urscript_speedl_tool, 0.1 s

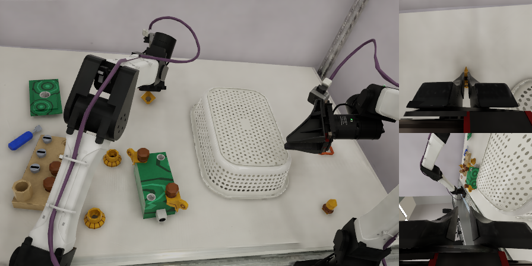R 312 543 543, -96 26 8, 27 94 22, 31. L -22 694 841, -10 64 76, 99 0 14, 7. Camera 731, 14 71 69, 98 -19 0

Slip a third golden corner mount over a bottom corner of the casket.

speedl(in_tool([0.000, 0.000, 0.000, 0.00, 0.00, 0.00]), a=5) # right
rq_move(168) # right
speedl(in_tool([0.014, -0.001, -0.022, 0.02, -0.05, 0.03]), a=5) # left
rq_move(255) # left
